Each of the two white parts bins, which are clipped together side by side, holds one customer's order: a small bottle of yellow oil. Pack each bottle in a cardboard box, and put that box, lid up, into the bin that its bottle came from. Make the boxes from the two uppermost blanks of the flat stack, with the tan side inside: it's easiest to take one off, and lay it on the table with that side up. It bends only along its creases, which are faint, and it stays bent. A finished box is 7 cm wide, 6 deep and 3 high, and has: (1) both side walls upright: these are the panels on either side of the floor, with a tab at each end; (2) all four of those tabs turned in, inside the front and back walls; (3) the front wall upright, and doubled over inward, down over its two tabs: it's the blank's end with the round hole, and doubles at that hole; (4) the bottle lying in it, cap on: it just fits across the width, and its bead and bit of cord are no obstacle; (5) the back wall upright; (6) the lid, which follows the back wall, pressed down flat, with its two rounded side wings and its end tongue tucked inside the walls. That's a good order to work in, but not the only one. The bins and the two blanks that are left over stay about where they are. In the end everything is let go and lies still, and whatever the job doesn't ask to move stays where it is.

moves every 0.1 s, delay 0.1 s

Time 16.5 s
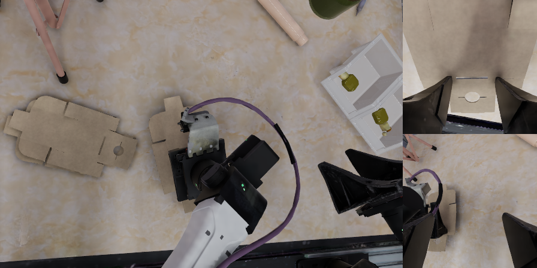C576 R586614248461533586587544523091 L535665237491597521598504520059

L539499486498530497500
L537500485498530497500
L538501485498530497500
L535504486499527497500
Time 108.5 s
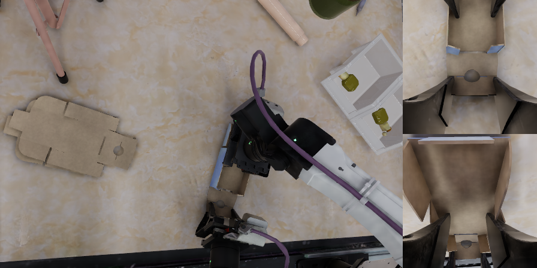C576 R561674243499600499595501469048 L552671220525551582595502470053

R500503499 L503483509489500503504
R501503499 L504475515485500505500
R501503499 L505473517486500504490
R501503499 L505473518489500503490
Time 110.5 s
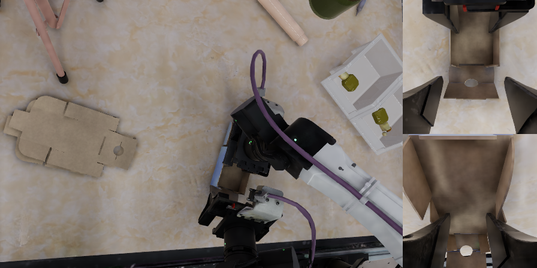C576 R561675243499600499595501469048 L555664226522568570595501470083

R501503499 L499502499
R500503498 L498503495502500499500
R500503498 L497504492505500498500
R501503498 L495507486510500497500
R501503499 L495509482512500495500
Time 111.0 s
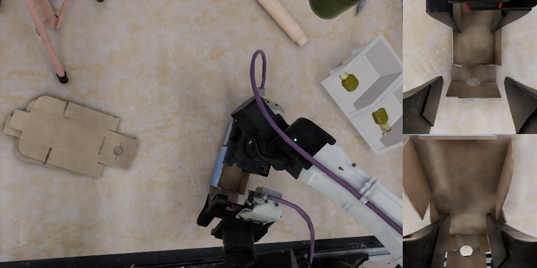C576 R561675243499600499595501469048 L553664224522565573595503470083

R501503499 L496509483513499494500
R501503499 L498505489512497492500
R501503499 L500502493511496491500
R501503499 L500501495509496492500
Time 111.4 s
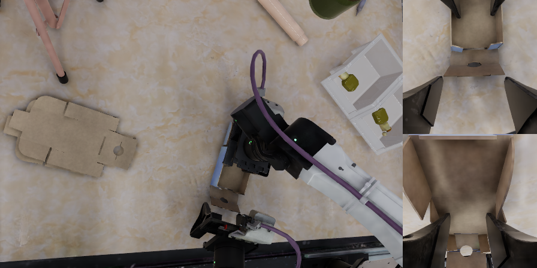C576 R561675243499600499595501469048 L552667219524558578594506467083

R500503498 L499502494508497492500
R500503498 L498504494507497493500
R500503499 L497506493507497494500
R501502499 L498505494506498495500
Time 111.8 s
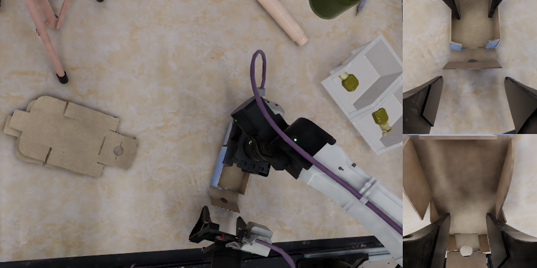C576 R561675243499600499595501469048 L552667217526550583595504468083

R501503499 L498506496504498496500
R501503499 L497508498502498497500
R501503499 L496509499501498498500
R501503499 L496509499
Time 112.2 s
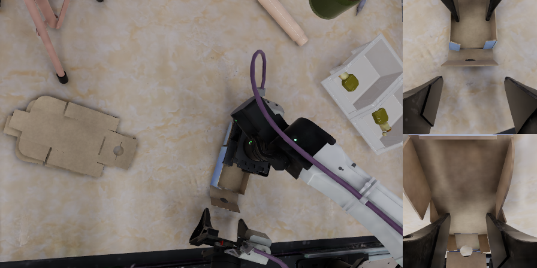C576 R561675243499600499595501469048 L552665216527545585595502469083

R500502499 L496510498
R500503498 L496510498
R500503499 L497510498
R501502499 L498508498
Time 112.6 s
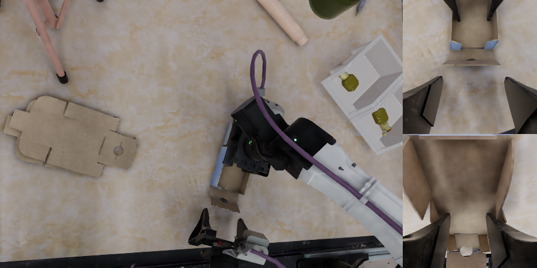C576 R561675243499600499595501469048 L551666216527544586595501470083

R501503499 L499504499
R501503499
R501503499
R501503499
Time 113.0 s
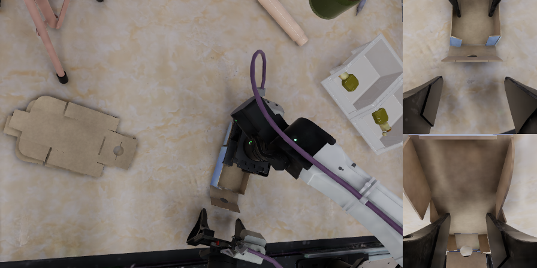C576 R561675243499600499595501469048 L551668216526545585595501470083

R500503498 L500500500500500501483
R500502498 L500500500500500501483
R500503499 L500500500500500501488
R501502499
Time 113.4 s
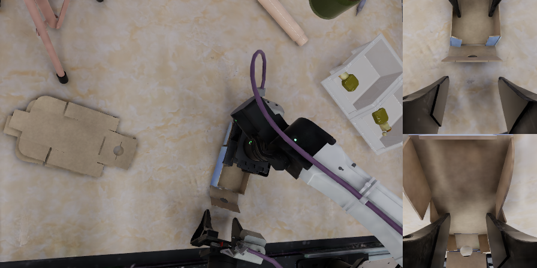C576 R561675243499600499595501469048 L551668216526545586595501470067

R501503499
R501503499
R501503499 L500500500500500501480
R501503499 L500500500500500500480
R500503499 L501499500500500500486
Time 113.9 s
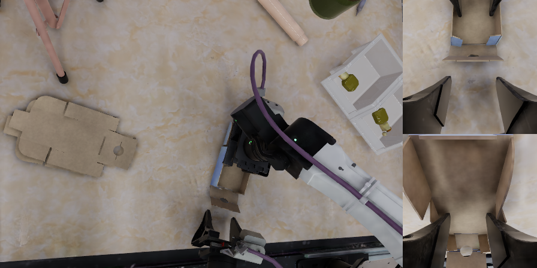C576 R561675243499600499595501469048 L551668216526545586595502470054

R500503499
R500502499
R501503499 L502499500
R501502499 L502499500500500499480
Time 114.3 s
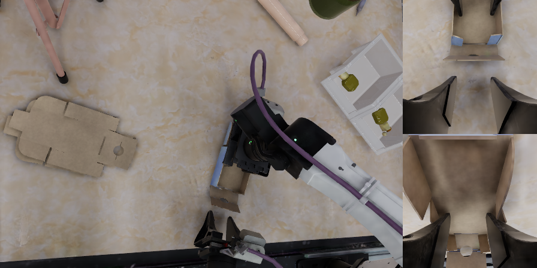C576 R561675243499600499595501469048 L551668216526545586595502470047

R501502499 L502498500500500499480
R500503499 L502498500500500499486
R500503498 L502498500
R500503498 L502498500
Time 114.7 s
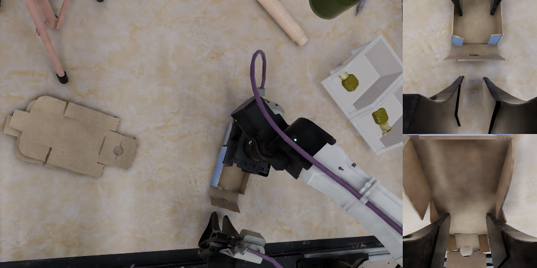C576 R561675243499600499595501469048 L551668216526545586595502470027

R501502499 L502498500
R501502499 L502497503
R501502499 L503497506
R501503499 L504495514500501500500
R501503499 L506492519500503499500
R501503499 L506493518500503500500
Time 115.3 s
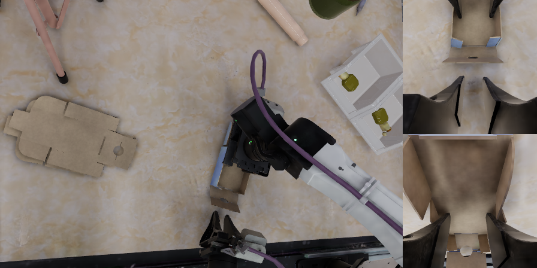C576 R561675243499600499595501469048 L551668217525544586596502471027

R500503498 L509491516499504499500
R500503498 L512488514498505499500
R500503498 L513485516498505499500
R501502499 L513482518499504498500
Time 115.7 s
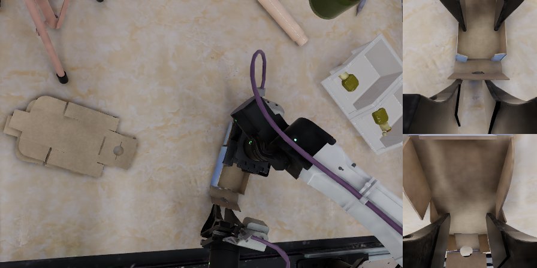C576 R561675243499600499595501469048 L551666223524544586596503471027

R501503499 L511486511499505498500
R501503499 L509489505499505498500
R501503499 L508491502499504498500
R501502499 L508491501499504497500
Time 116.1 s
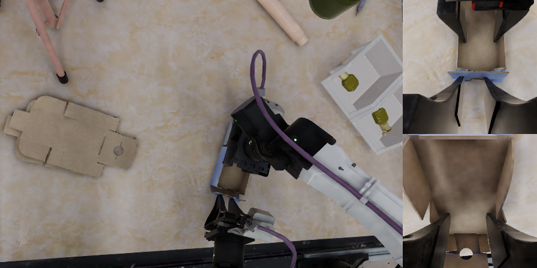C576 R561675243499600499595501469048 L553664226524545586596504471027

R501502499 L507491502499503497500
R500503498 L506493501499503497500
R500503498 L505493501499503497500
R501503499 L505494501499502498500
